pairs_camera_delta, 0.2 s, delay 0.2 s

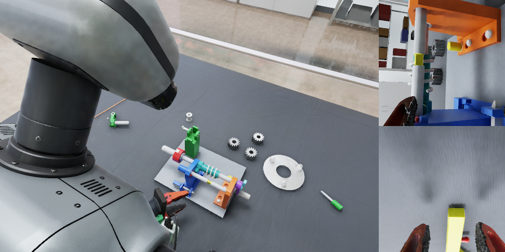R 349 383 541, -20 50 85, -67 56 -48, 26. L -19 204 620, 85 -14 51, -17 85 50, 51. Camera 696, 0 -66 -76

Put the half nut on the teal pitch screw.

R: position x=-6 y=+11 z=+16 rotation rx=-0.4 ry=-0.2 rz=+0.2 grip=+1 | L: position x=+0 y=+0 z=+0 grip=-1
